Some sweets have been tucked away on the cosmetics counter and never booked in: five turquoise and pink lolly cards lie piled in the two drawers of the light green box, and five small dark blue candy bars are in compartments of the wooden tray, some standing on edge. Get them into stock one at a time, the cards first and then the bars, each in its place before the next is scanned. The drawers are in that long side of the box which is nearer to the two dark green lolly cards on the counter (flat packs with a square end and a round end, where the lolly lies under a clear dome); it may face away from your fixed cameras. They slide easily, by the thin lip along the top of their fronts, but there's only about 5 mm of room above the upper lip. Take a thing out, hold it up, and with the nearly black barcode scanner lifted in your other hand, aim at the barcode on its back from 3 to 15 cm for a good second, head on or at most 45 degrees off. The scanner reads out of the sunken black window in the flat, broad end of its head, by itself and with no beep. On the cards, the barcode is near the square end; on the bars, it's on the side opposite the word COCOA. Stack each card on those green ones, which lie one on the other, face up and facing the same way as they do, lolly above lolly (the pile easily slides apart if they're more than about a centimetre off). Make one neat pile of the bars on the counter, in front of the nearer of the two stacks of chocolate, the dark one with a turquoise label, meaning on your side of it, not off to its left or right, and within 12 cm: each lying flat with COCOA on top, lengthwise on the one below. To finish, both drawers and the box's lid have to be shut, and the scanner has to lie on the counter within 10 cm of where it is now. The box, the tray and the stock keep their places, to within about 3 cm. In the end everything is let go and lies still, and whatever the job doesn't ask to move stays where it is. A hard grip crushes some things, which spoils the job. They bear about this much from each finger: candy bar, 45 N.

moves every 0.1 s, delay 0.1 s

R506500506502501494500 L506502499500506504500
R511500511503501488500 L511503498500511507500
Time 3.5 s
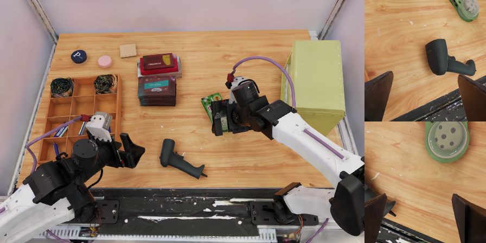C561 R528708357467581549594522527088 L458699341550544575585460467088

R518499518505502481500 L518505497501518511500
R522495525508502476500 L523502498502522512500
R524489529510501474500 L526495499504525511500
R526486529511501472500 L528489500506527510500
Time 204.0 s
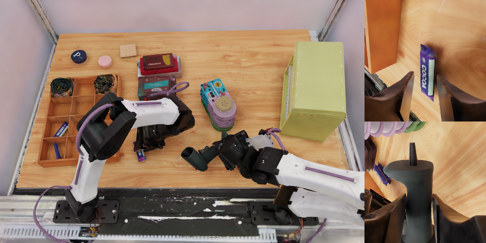C561 R522718346485570570543568441035 L455733352437575519577558528032

L502500501501499503500
L508497503501499503500
L513493505
L516489507
L516481507504500498517
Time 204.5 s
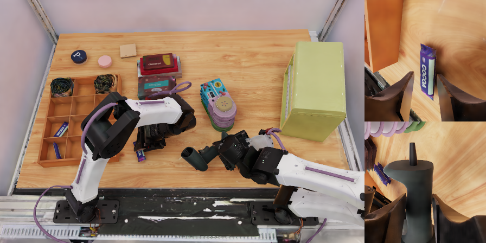C561 R522718346485570570543568441035 L456732352433573516574562527032

L516474506505500495517
L508476502507500490512
L505480501509500483500
L501481499511500477500
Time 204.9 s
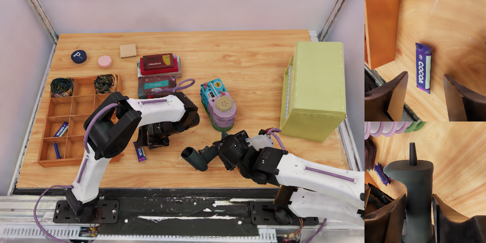C561 R522718346485570570543568441035 L459731353438576519577556530048

L499480499511500474500
L499482501511501473500
L498485503511501474500
L498488503511502474500
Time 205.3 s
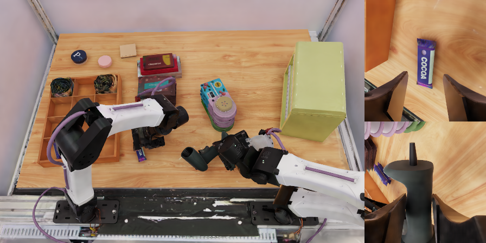C561 R522718346485570570543568441035 L457729351458586527588532535048

L500488503511502474500
L501488504511503475500
L502487505511503476500
L504488505508503483500
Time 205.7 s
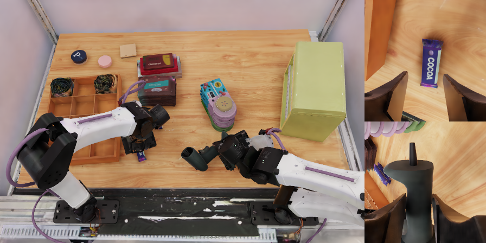C561 R522718346485570570543568441035 L454729350478591535592508538048

L505489505505503489500
L506490505503503495500
L503491502502502498500
L499491501
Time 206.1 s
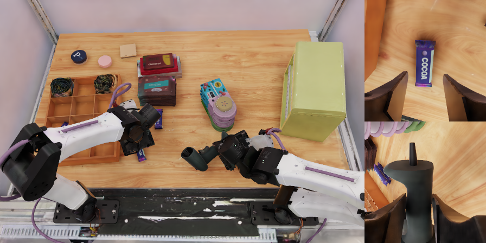C561 R522718346485570570543568441035 L456729352487591538593498537048

L498492500
L498492500
L498492500
L498494500
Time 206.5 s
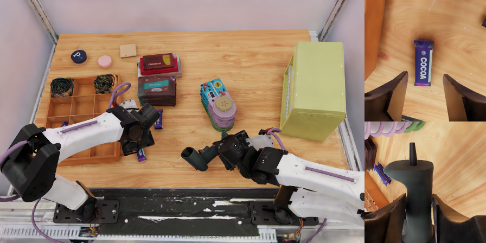C561 R522718346485570570543568441035 L456728352487591539593497536048

L498496500
L499498500
L500498501
L501498502
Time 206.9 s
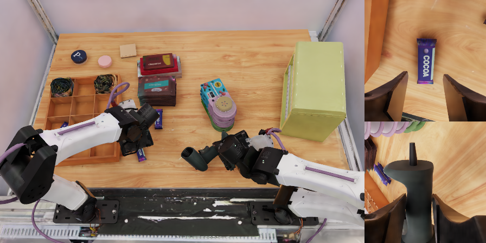C561 R522718346485570570543568441035 L455727351487591538593499536048

L502498503
L502498503
L502498503
L502499503
L501499502
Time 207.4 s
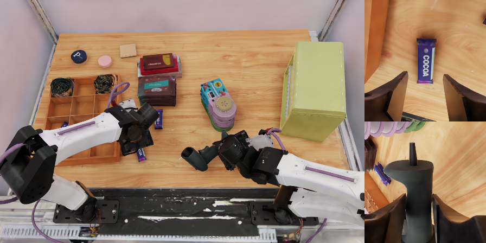C561 R522718346485570570543568441035 L456727351487591539593498536048

hold
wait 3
L499511501500502500500
L498521501500503500500
L498528501500503500500
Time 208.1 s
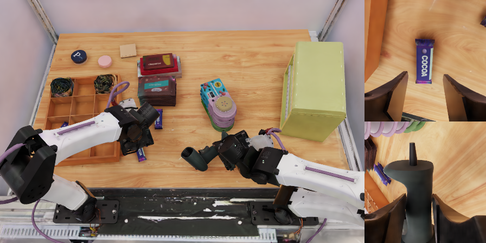C561 R522718346485570570543568441035 L457727353488591540593496535048

L497535497498503501500
L497529496498503501500
L499520496498502501500
L499513496
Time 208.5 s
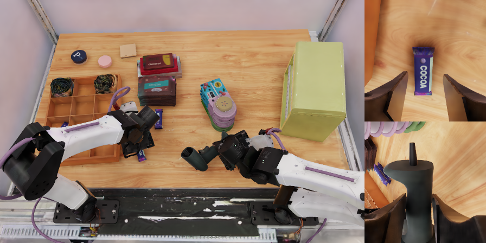C561 R522718346485570570543568441035 L456733353489591541594496534048

L498511495
L497511494498502501500
L497511493497502501500
L496510493497502502471
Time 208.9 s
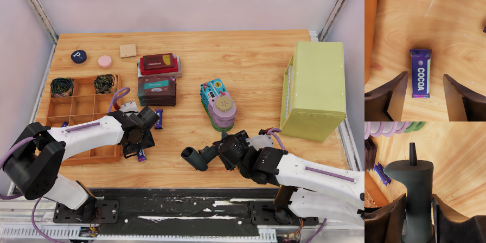C561 R522718346485570570543568441035 L456734353489590541594496534048

L498507495498501501471
L500504497498501500479
L500502498499501500495
L500502498499501500495
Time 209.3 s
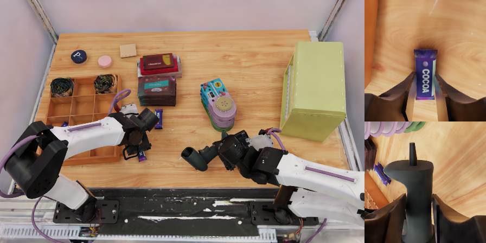C561 R522718346485570570543568441035 L456735352488591540594498533025

L500502498499500500495
L503483497498500498490
L505465496498501497490
L519448494494503490490
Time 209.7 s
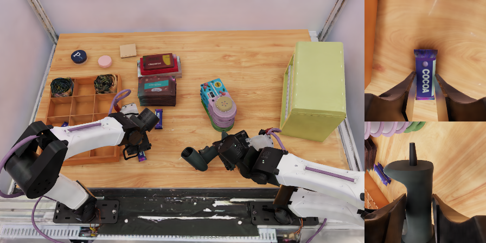C561 R522718346485570570543568441035 L455735351488592538595499533025

L534433496493505483490
L545426495491506478490
L546428489488507477490
L544431484486508478490
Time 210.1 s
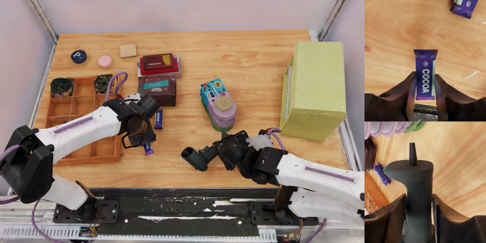C561 R522718346485570570543568441035 L468717352507594533594483529025

L544433482485509477490
L543437482485509478490
L541442482485509480490
L527459484489506486490
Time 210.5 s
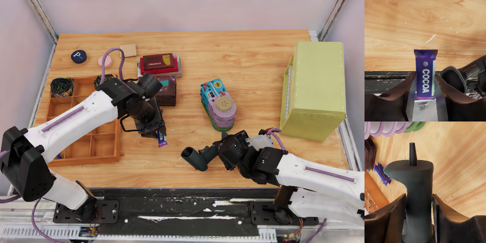C561 R522718346485570570543568441035 L481699350529593520591466525025

L515473487492504492490
L505484489495502496490
L503487493497501497490
L504486497
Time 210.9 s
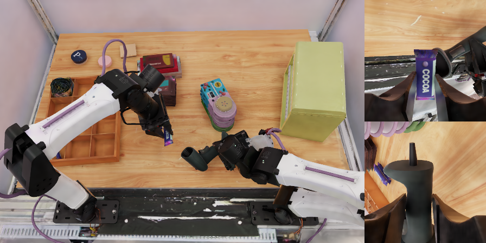C561 R522718346485570570543568441035 L484696347534593513590463525025

L504486499501500497490
L504487500
L502491500
L501495499
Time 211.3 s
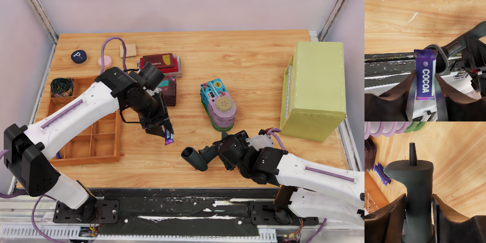C561 R522718346485570570543568441035 L485693347536592513589461524025

L500498499
L500498499
hold
L500498500
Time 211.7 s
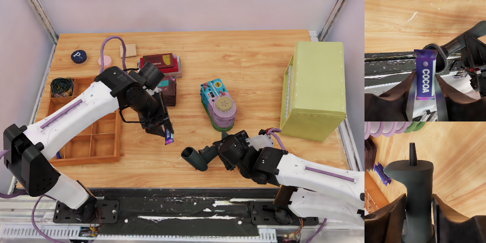C561 R522718346485570570543568441035 L485693347536592513589462525025

hold
hold
hold
hold
hold
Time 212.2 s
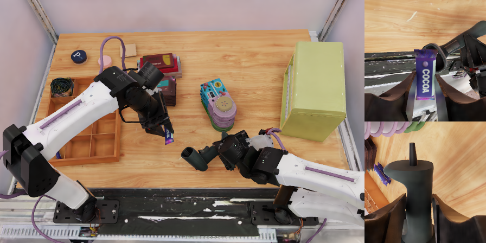C561 R522718346485570570543568441035 L485693347537592513589461525025

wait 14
L496510512503502504490
L491519523506503508490
L491522525506503509490
L488529532508504512490
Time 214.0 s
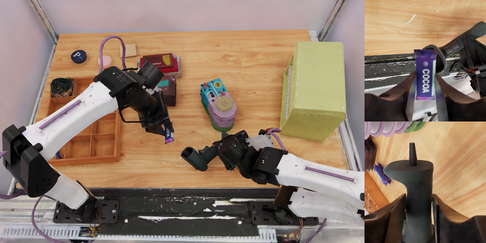C561 R522718346485570570543568441035 L485694349535592516590462521025

L484532538509504514490
L481533540510504515490
L480535542510505516490
L479536543511505517490
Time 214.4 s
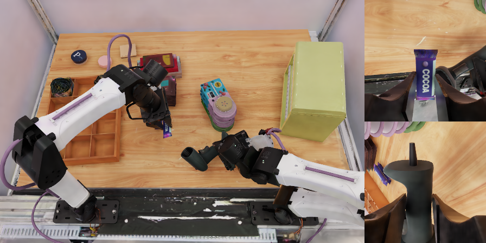C561 R522718346485570570543568441035 L482701359526594522594470515025

L479535542511505516490
L478536543511505517490
L477536544511505517490
L478535542511505517490
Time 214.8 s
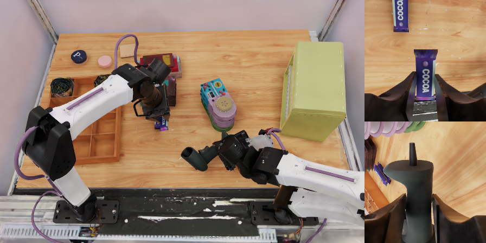C561 R522718346485570570543568441035 L478709369516594531598480508025

L479534538510504516490
L481531533508504514490
L483527528507503512490
L484524524505502511490
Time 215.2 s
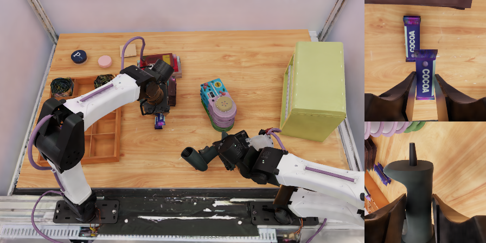C561 R522718346485570570543568441035 L476717378508592538599490503025

L485523517504501509490
L487522511502500507490
L487521508501499506490
L488517506500499505490
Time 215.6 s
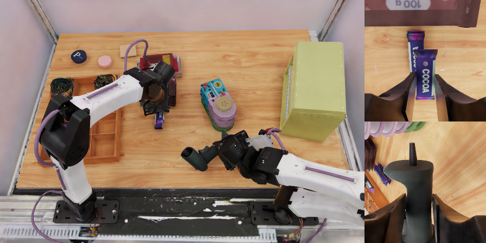C561 R522718346485570570543568441035 L475720381506591541600493501025

L488515506500499505490
L488513505499499505490
L487512504499499505490
L487515503499499505490
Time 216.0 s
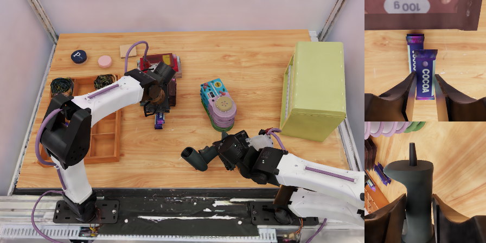C561 R522718346485570570543568441035 L475721382506591542600493500025

L487518503499499505490
L489520502499499505490
L492518502499499504490
L493514503499499503490
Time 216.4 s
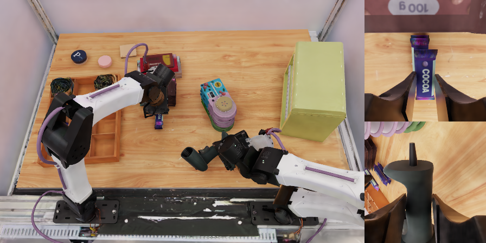C561 R522718346485570570543568441035 L474724382504591541600495501025

L494510503
L493508502
L493507502
L493507501499499503490
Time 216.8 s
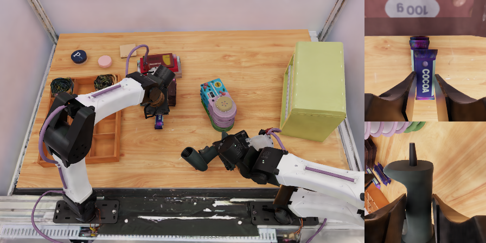C561 R522718346485570570543568441035 L474725382504591542600495501025

L493507501499499503490
L494506501
L495505501
L497503500
hold
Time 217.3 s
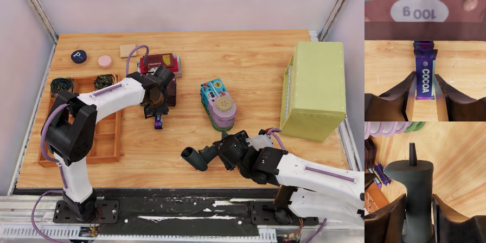C561 R522718346485570570543568441035 L472727383502591541600497502025

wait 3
L501501500
L501504500
L500504500
L500503499
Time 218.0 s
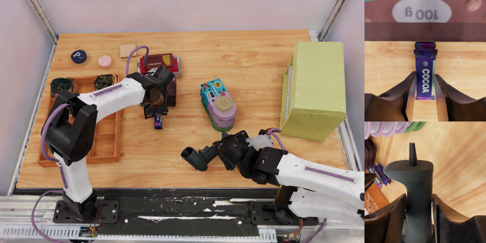C561 R522718346485570570543568441035 L472728383501591541600498502025

hold
hold
hold
hold
L501499500500500500526
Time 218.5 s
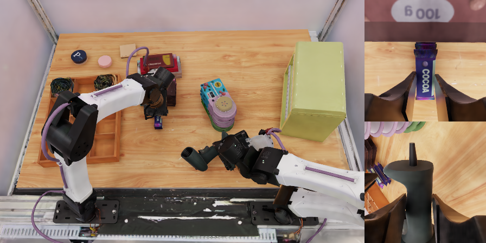C561 R522718346485570570543568441035 L472728383501591541600498502025

L501499500500500500526
L501500500500500500522
hold
hold
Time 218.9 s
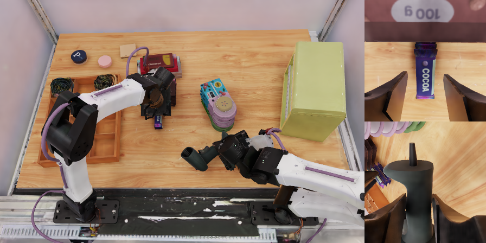C561 R522718346485570570543568441035 L472728383501591541600498502050

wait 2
L501488500
L501477500
L493467497
L487458495501498500500
L474462488501496500490
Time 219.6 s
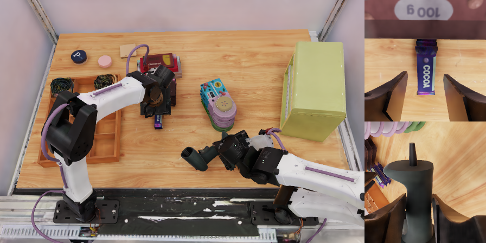C561 R522718346485570570543568441035 L471725382500592539600499502050

L463464485502495499490
L456470482503494499492
L464482482501496501500
L465488481500496501500
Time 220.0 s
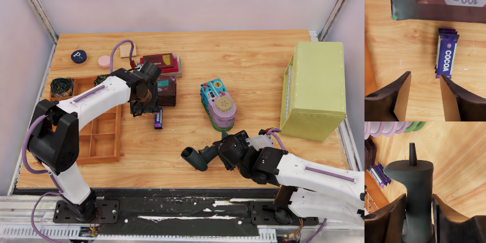C561 R522718346485570570543568441035 L460717378498591541600498508040

L465490481500497501500
L456490477500496501500
L466487483501497500500
L468486485501497499500
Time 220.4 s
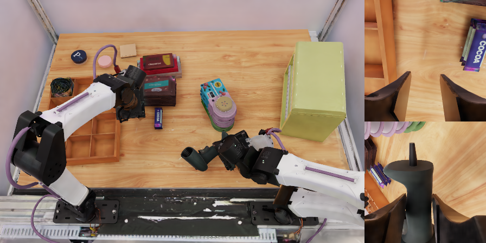C561 R522718346485570570543568441035 L449716373494591541599500514040

L467490484500498499500
L458494479498497499500
L468493481498498498500
L471492482499499497500
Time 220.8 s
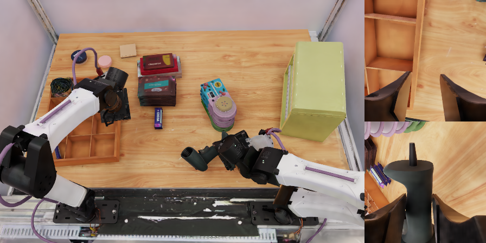C561 R522718346485570570543568441035 L436714370491591541598501520040

L471494482498500497500
L463496479497499497500
L472495483498500497500
L474496482498501496500
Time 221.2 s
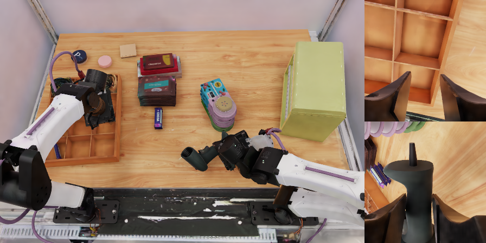C561 R522718346485570570543568441035 L425713367489591540597501525040

L474497481498501496500
L466499478497500495500
L474498482498500496500
L476498483498502496500
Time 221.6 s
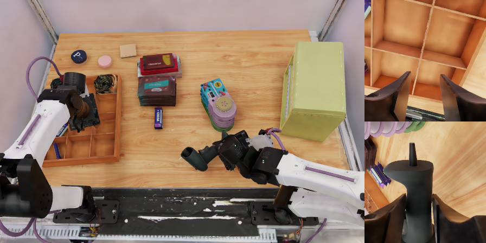C561 R522718346485570570543568441035 L413713362487592538595501531040

L476500482499502496500
L469501480499501495500
L476500482499501496500
L479501485500502496500
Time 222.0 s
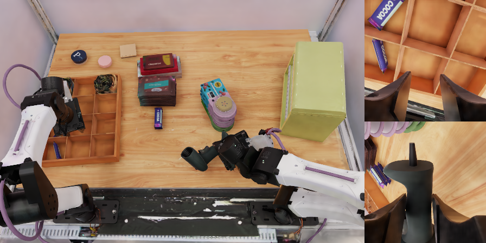C561 R522718346485570570543568441035 L402713358486593535593501536040

L479503486499502496500
L475505485500501496500
L477504488500500497500
L484506491500502496500
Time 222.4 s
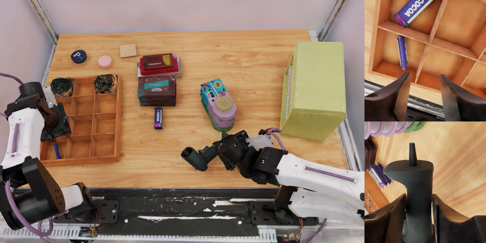C561 R522718346485570570543568441035 L392714353485593532592501540040

L490506495501503496500
L491506496501502496500
L493505498502502496500
L495504500502503496500
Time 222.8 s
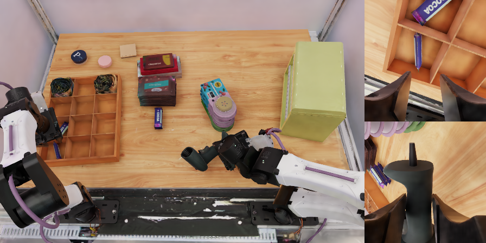C561 R522718346485570570543568441035 L387716350485594531591502541040

L496504500502502497500
L497504501502502497500
L497503501502502497500
L497504501502502496500
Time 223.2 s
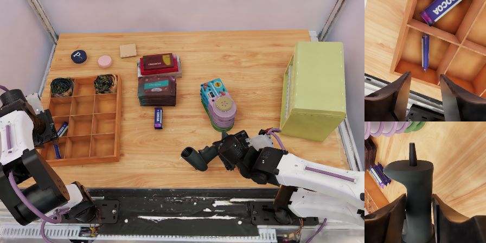C561 R522718346485570570543568441035 L384716349484594530591502541040

L499503501503502496500
L502501503503502497500
L504500504504502497500
L505500504503502497500
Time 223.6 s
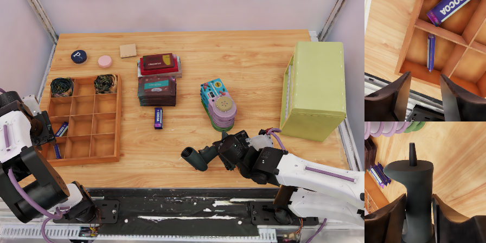C561 R522718346485570570543568441035 L383717349485594529591502541040

L506500504503502497500
L506500504503502497500
L505500503503502497500
L504500503502501498500
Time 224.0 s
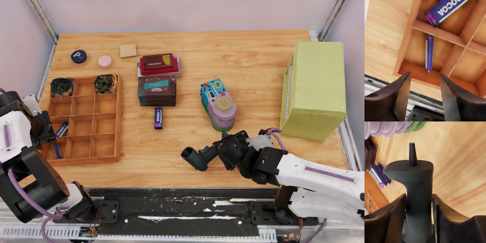C561 R522718346485570570543568441035 L384717349487594531591500540040

L502499502
hold
hold
hold
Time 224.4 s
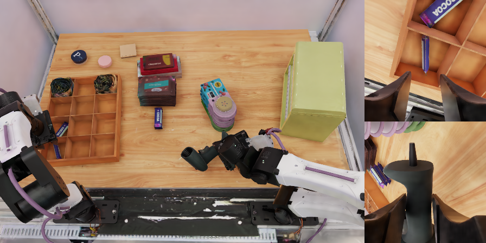C561 R522718346485570570543568441035 L384717350488594532592498540040

hold
L499509502500499500494
L498520504500499500494
L499530504500499500495
L499537503
